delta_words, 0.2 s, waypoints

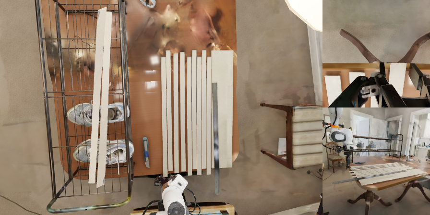R 131 1111 -476, 0 100 0, -100 0 -2, 42. Camera 1122, 9 99 -9, 100 -9 0

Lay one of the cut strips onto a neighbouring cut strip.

R left 1 down 2 away 2 tipaway 0 open 1
